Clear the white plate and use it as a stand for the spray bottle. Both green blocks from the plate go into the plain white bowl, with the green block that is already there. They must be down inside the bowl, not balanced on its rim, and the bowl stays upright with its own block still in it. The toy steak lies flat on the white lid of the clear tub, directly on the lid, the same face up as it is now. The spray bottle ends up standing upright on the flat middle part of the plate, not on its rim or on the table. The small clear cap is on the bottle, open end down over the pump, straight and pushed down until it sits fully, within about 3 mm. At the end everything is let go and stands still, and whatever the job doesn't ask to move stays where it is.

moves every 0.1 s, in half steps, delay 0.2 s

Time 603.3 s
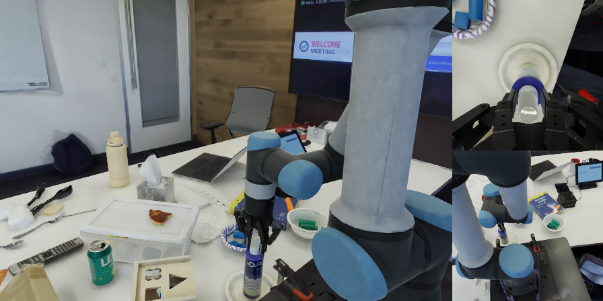C521 R522631411500600500580500440049

R500432502
R498402502
R498392502
R498408502
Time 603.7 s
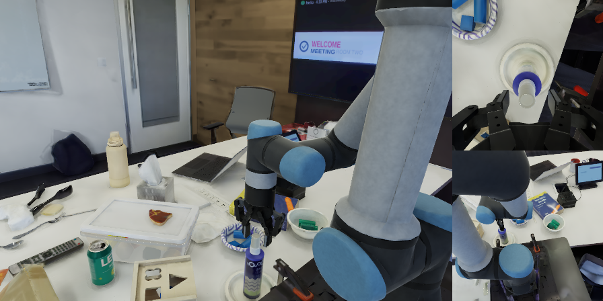C521 R522618410501600499580499440052

R498432502
R498468502
R498484502
hold
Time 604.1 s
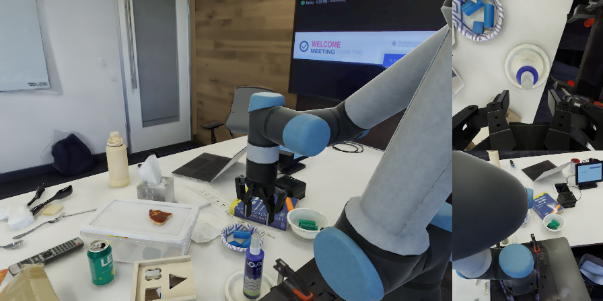C521 R522607411500600500580500440052

hold
hold
hold
hold
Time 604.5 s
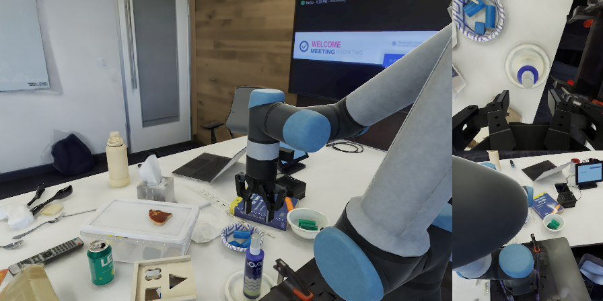C521 R522607411500600500580500440052

hold
hold
hold
hold
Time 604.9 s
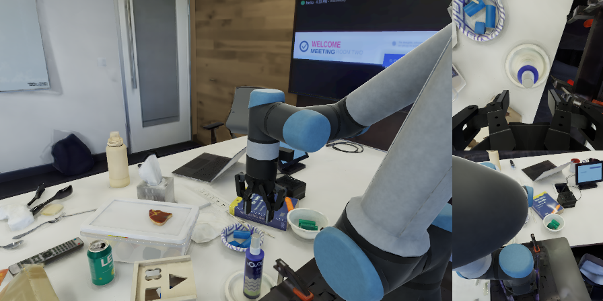C521 R522607411500600500580500440052

hold
hold
hold
hold
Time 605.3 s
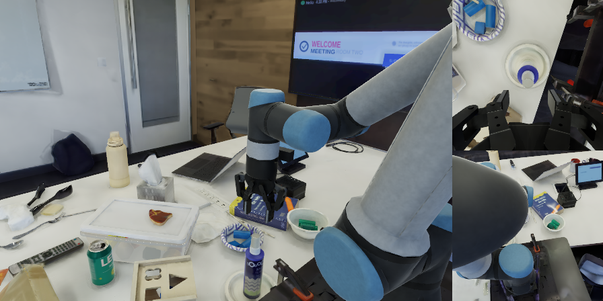C521 R522607411500600500580500441052

done
